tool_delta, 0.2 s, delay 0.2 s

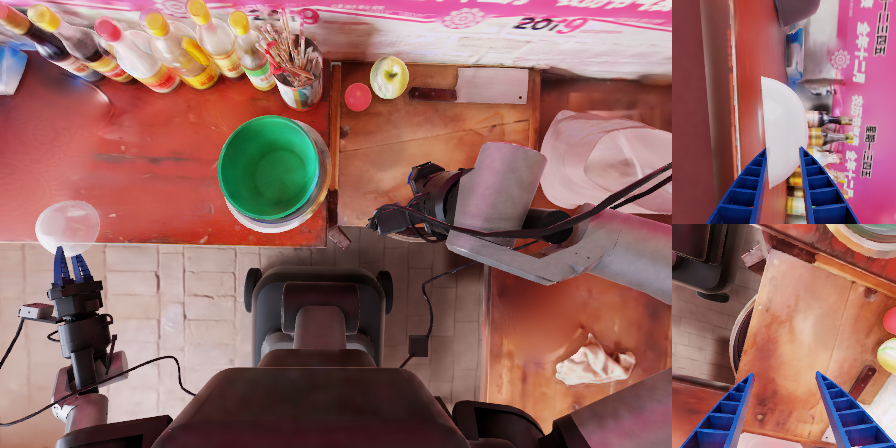R 190 637 6, -1 100 3, -33 -4 94, 62. L -559 780 -110, -24 13 96, -4 -99 13, 29. Camera 827, 5 100 -6, 100 -5 0

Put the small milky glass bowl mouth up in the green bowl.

R500500500500500500501 L501521507498500500471
